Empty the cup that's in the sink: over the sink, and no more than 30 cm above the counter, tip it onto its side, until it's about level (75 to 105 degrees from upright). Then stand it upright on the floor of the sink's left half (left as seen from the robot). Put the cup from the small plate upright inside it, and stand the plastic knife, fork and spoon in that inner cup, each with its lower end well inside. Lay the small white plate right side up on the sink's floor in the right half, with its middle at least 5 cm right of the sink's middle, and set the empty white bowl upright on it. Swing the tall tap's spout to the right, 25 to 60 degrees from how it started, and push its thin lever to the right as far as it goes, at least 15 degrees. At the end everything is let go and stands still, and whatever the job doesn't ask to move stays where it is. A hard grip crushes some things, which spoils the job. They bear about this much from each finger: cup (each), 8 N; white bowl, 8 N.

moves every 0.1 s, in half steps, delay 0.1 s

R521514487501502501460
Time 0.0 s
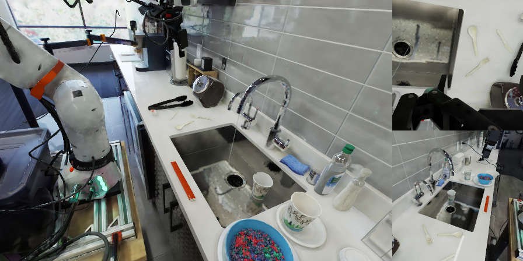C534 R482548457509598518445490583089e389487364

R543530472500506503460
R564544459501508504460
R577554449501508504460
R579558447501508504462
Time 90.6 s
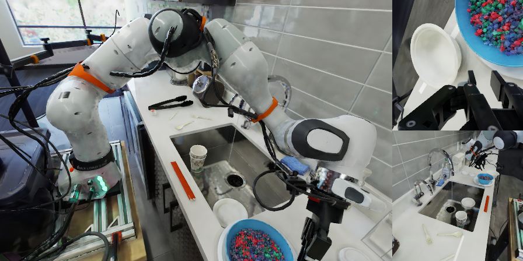C534 R567624299468579448540561568026e491527386

R517502441492526503500
R512508458493518501500
R506510475493512501500
R500508483493510501500
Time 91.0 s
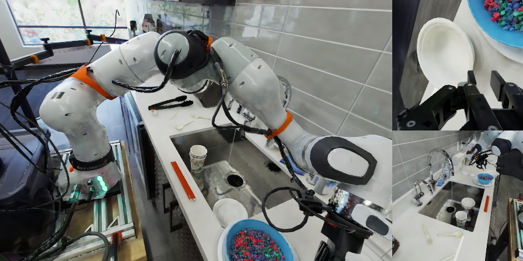C534 R568627288462579451547562563026e495536377

R496504490493508501500
R496500493496508501500
R497496494496506501500
R497494494494506500500
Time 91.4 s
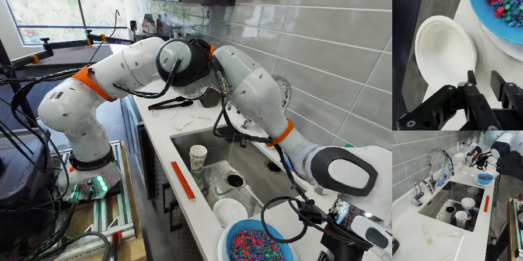C534 R567631285460578452548562562026e496540375

R497494494494506500500
R497494494494506500500
R500492497496506499500
R503490500496504499500
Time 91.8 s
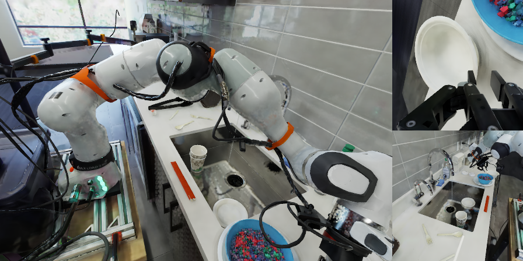C534 R565632283459578452548563561026e496541374

R506486503496504499500
R507484504
R507484504
R507484504
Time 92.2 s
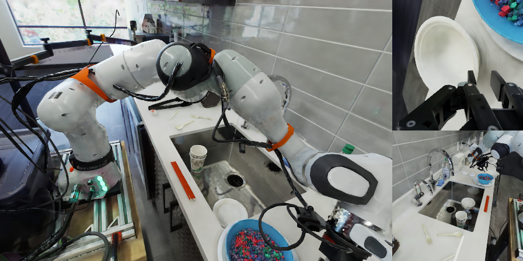C534 R565633283459578452548563561026e496541373

R504484504
R500488503
R496490501
R494492500
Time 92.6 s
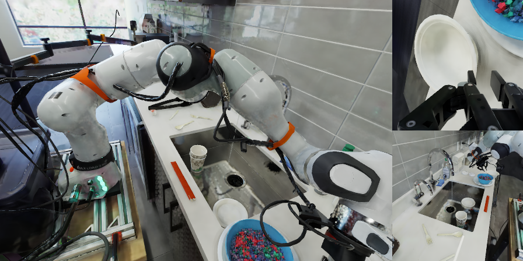C534 R567632283460578452550563560026e496541373

R494494500
R496494499
R496496499
R497496497
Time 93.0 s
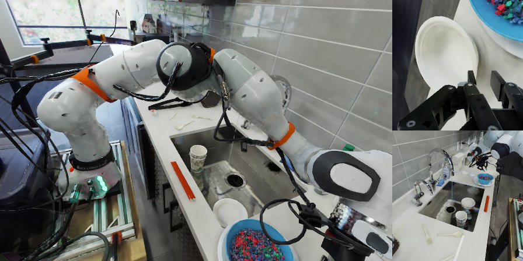C534 R566631284459578452550563559026e496541373

R497496497
R497496497
hold
hold
hold
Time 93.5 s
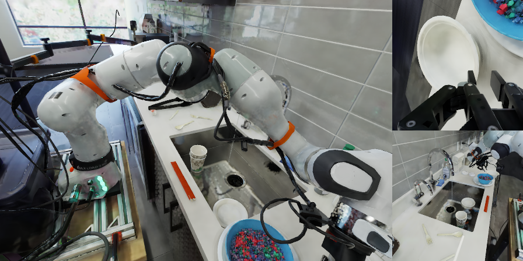C534 R566631283459577451550564559026e496541373

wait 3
R490518490500500500510
R485532479500500500510
R480544469500500500507
R483548463
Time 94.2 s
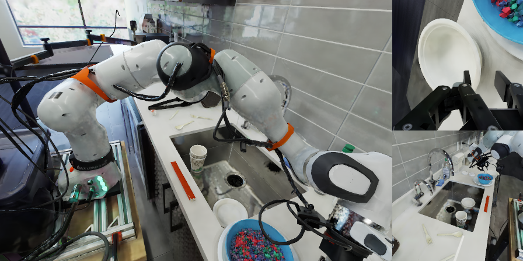C534 R564632283458577452549564559036e496542373

R489546463
R496532473
R502526479500498494500
R503522483501498493500
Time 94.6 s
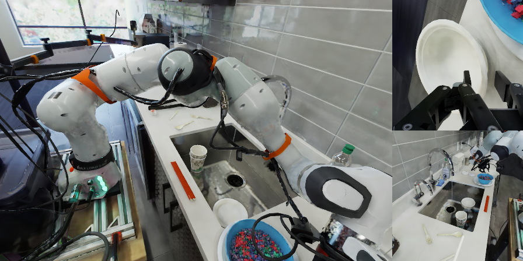C534 R561638278456576451548566558036e497544372

R504522484503498494500
R503522483503498494500
R501524482503498494500
R503526483503498494500
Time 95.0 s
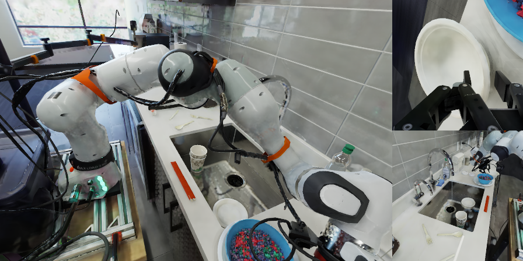C534 R560640277457575451548566558036e497545372

R503526483503498494500
R506520489503498494500
R509516492503498494500
R510512496503498494500
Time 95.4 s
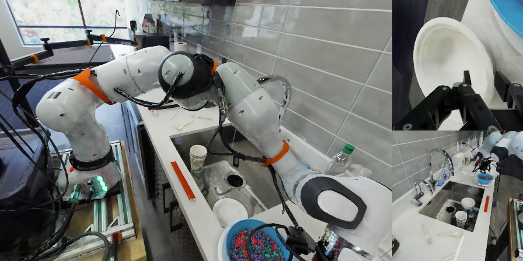C534 R559642275456575450548566558036e497546371

R511510497504498493500
R511510497504498493500
R511510497503498494500
R507510499504498496500
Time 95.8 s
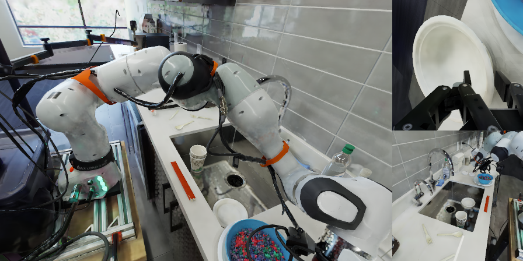C534 R559642275457575450549566558036e497546371

R506508500
R504504501
hold
R503498503
